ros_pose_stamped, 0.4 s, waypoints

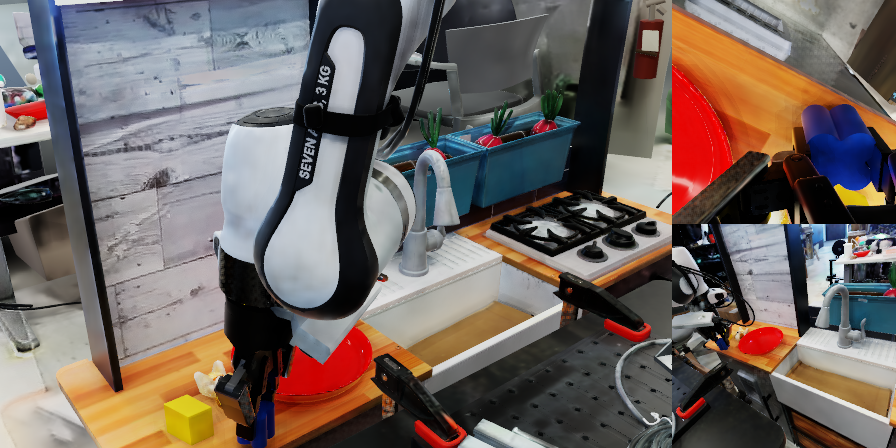R 501 199 34, 7 7 -100, -56 83 2, 35. Camera -52 464 543, 76 -51 -41, -56 -83 0
pose: {position: {x: 0.5008, y: 0.1987, z: 0.0338}, orientation: {x: -0.290, y: 0.956, z: 0.023, w: 0.044}}
gripper: {position: 0.0349}

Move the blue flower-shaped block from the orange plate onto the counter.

pose: {position: {x: 0.5111, y: 0.2008, z: 0.0270}, orientation: {x: -0.285, y: 0.957, z: 0.018, w: 0.057}}
gripper: {position: 0.0000}
